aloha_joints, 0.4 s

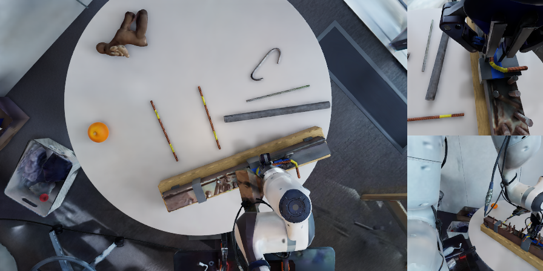R joints -1 17 5 -132 -3 149 82, 527 42 149, 0 0 -100, -97 -24 0, 22. Camera 757 231 1100, -13 1 -99, 1 -100 -1
[-0.013, 0.298, 0.085, -2.303, -0.058, 2.601, 1.439, 0.25]

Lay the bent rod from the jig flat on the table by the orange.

[-0.021, 0.300, 0.096, -2.297, -0.060, 2.598, 1.442, 0.24]
